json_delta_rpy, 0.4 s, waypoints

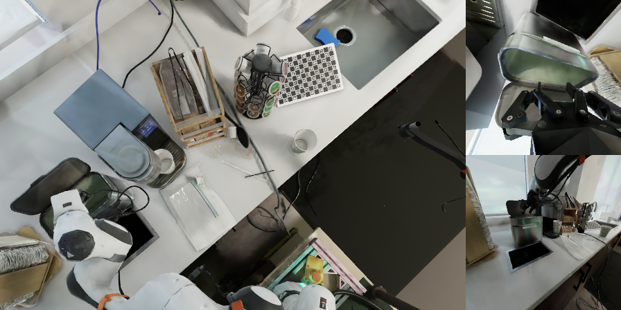R 747 308 246, 54 19 -82, -33 94 0, 66. Camera 395 -52 1188, 14 -13 -98, -66 -75 1

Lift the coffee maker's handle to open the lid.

{"arm": {"position": {"x": -5.6, "y": -3.1, "z": 2.4}, "rotation": {"roll": -0.1, "pitch": 0.1, "yaw": -0.3}}}
